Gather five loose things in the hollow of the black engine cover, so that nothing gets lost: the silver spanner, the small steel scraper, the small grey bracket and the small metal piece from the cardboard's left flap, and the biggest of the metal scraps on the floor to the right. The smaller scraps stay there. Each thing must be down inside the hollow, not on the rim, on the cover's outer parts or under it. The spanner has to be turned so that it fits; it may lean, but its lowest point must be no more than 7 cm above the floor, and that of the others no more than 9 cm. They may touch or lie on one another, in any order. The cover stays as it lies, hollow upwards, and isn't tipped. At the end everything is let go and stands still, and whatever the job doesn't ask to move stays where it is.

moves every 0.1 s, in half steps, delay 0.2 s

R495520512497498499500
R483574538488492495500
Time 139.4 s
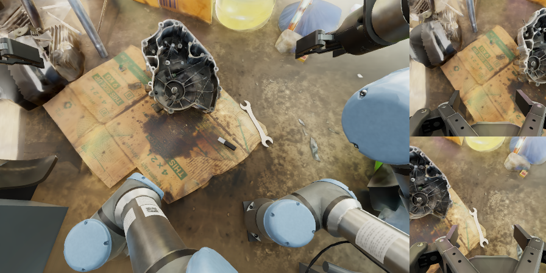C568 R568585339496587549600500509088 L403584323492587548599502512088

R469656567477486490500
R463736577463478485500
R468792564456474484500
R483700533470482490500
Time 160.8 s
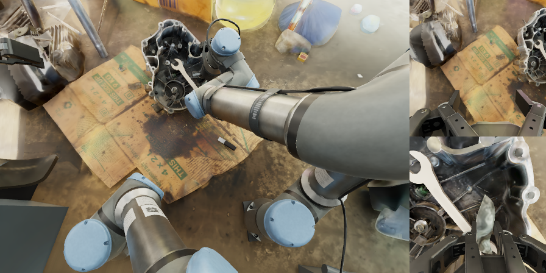C568 R504669381483594529598513515030 L403584323492587548599502512088

R498508501
R498508501
R498508501
R498506501
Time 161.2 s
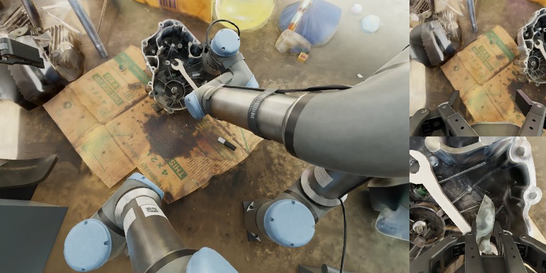C568 R504670381483594529598513515030 L403584323492587548599502512088

R500504500
hold
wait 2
R500502500500500500514
R500500500500500500514
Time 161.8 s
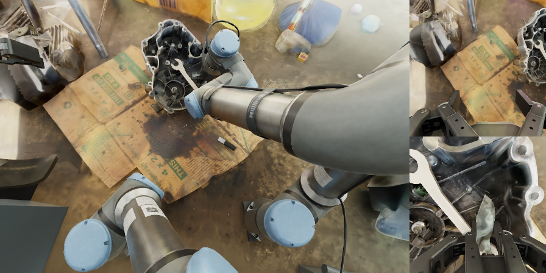C568 R504670381483594529598513515030 L403584323492587548599502512088

R500500500500500500514
R500500500498500501508
R509470486
R518442473
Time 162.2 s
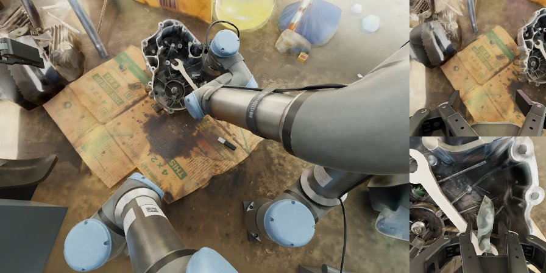C568 R504671381483594529598513515044 L403584323492587548599502512088

R525424453498490496500
R527434443496480493500
R527440434495470489500
R527444430493470490500
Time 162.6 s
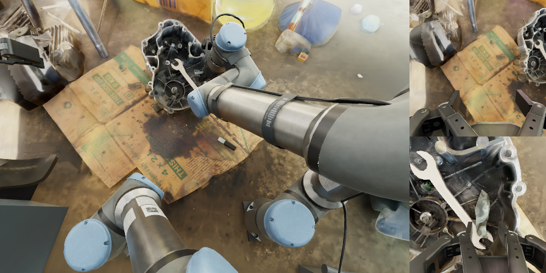C568 R507662376483595527598512518044 L403584323492587548599502512088

R517464453496480493500
R507484478499492498500
hold
hold
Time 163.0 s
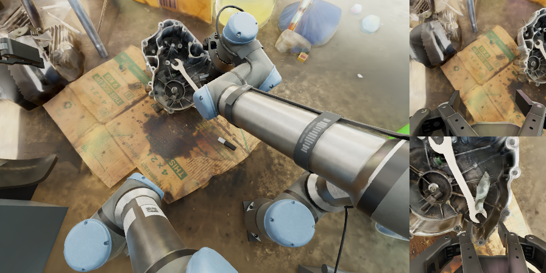C568 R511653366485597521594508532044 L403584323492587548599502512088

hold
hold
R506510477498492496500
R521540413492470488500
R546580335486442478500
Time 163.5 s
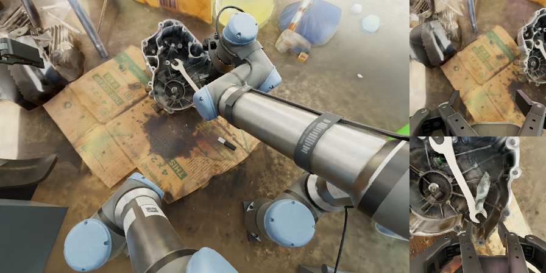C568 R511653366485596522594508532044 L403584323492587548599502512088

R574610280482420473500
R594620272481414472500
R598608301481422476500
R575576365486446482500
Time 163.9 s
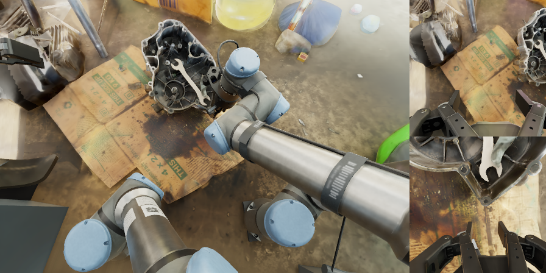C568 R520668337492599509577501563044 L403584323492587548599502512088

R538536438494474492500
R510508484499494498500
hold
hold
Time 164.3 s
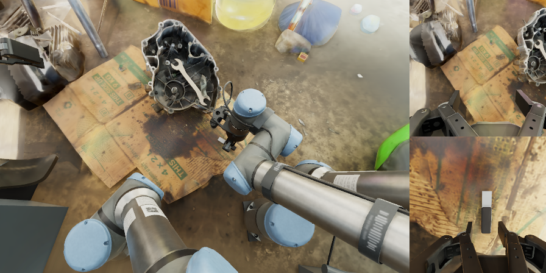C568 R532680315500600500555500584044 L403584323492587548599502512088

hold
hold
R502506504
R502512504499500503500
R505516504
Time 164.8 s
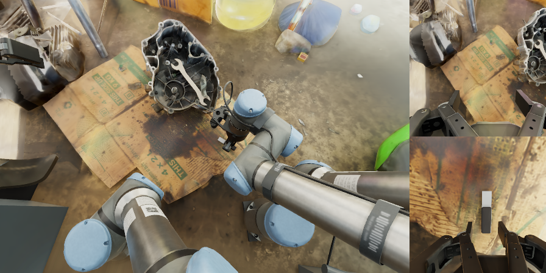C568 R532680315500600501555500584044 L403584323492587548599502512088

R504514503
R502512504500502500500
R501510502
R500510500
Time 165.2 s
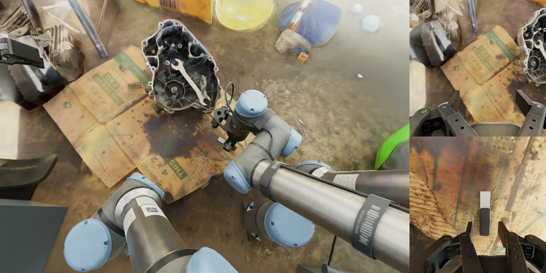C568 R532682315499600500555500583044 L403584323492587548599502512088

R500510500
R500510500
R500508500
R500506500
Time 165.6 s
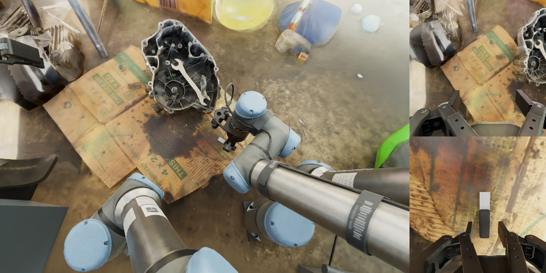C568 R532684315499600500556500583044 L403584323492587548599502512088

R500506500
R500506500
R502506499
R500506500
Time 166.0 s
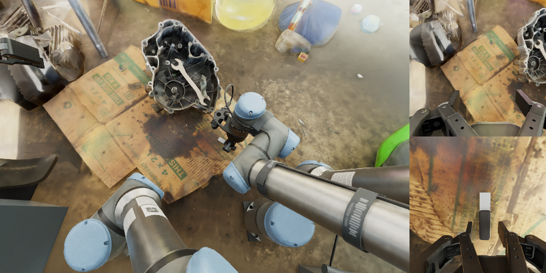C568 R532685316499600500556500583044 L403584323492587548599502512088

R500506500
R500506500
R500506500
R500506500
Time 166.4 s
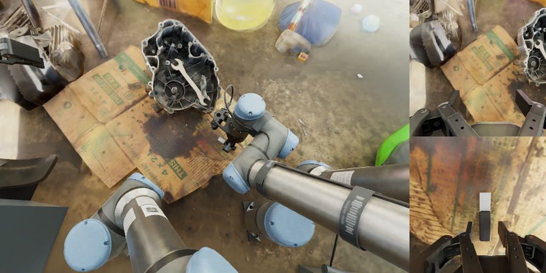C568 R532686315499600500556500583044 L403584323492587548599502512088

R500506500
R500506500
R500504500
hold
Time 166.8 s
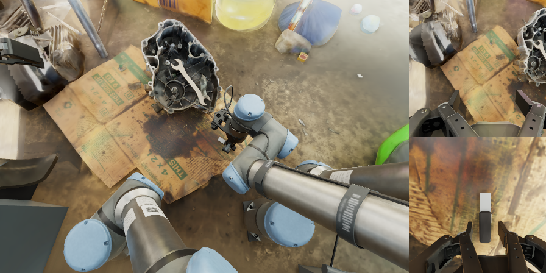C568 R532687315499600500556500583044 L403584323492587548599502512088

hold
hold
hold
R500500500500500500460
R500500500500500500460
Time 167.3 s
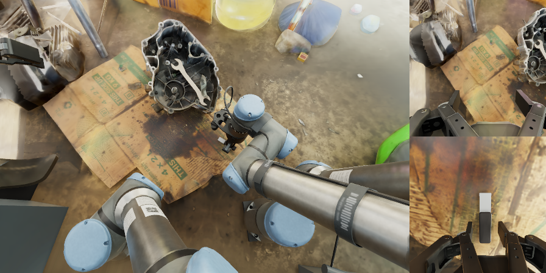C568 R532687316499600500556500583044 L403584323492587548599502512088

R500500500501500502460
R500500500500500500474
R500500500500500500481
R500500500498500501481
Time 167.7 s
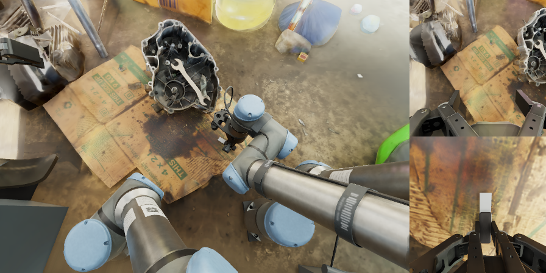C568 R532687315499600500556500583020 L403584323492587548599502512088

R486462516501502502481
R473424532502502504490
R452402556506506504490
R442416566507506505490
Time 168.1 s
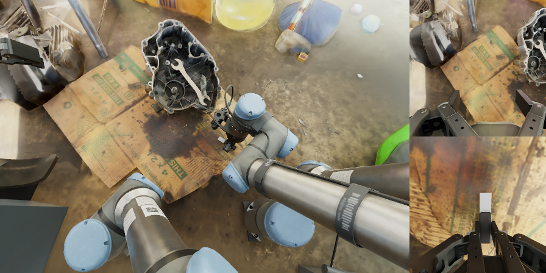C568 R531684317498600500556501583020 L403584323492587548599502512088

R433426575507508505490
R434428577507508505490
R435428578507508505490
R434428577507508505490
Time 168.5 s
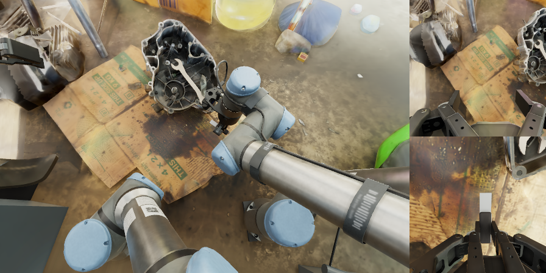C568 R521669329495600505559499581020 L403584323492587548599502512088

R434428577507508505490
R434426577507508505490
R434428577507508505490
R435428576506508504490
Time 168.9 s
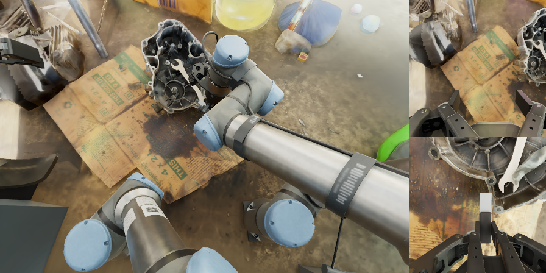C568 R509656343491599510563498577020 L403584323492587548599502512088

R459454548505506502490
R482480523
hold
hold
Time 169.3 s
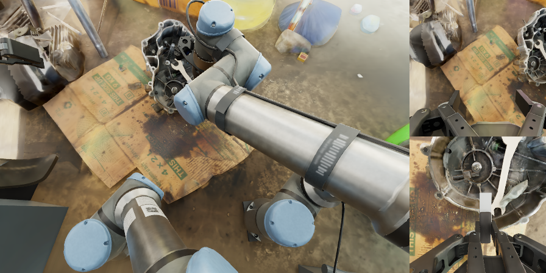C568 R499645354490598514567496575020 L403584323492587548599502512088

hold
R495506507
R481526523504504503490
R462552544507508505490
R449578562511512508490
R443594568512512510490
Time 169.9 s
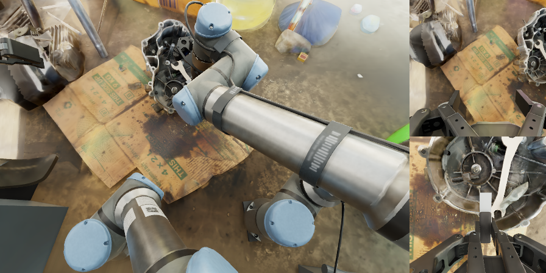C568 R497647356489598516568496574020 L403584323492587548599502512088

R446602566514514509490
R454596555512512510490
R466580542510510506490
R480554526505506506490
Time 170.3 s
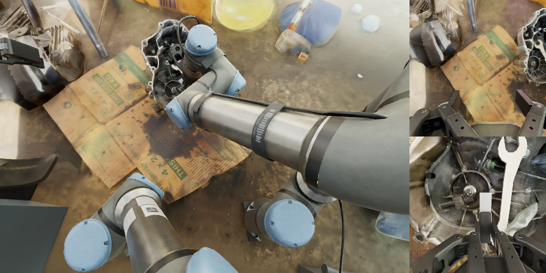C568 R487663368485596525573495568020 L403584323492587548599502512088

R492526511
R498508501
hold
hold
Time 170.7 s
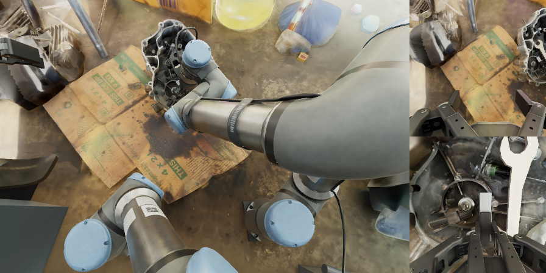C568 R483672373482594529576495565020 L403584323492587548599502512088

hold
R500504500 L500500500500500500471
R500506500 L500500500500500500471
R498506501 L500500500500500500472
R499504503 L500500500500500500487
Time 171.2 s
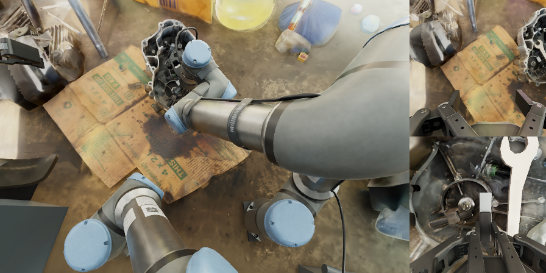C568 R483672373482594528576495565020 L403584323492587548599502512080

R499506503
R499504503
R497504504
R499504503
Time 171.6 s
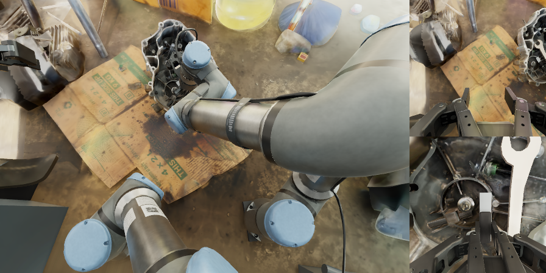C568 R483673373483594528576495565020 L403584323492587548599502512059

R497506504
R499504503
hold
hold
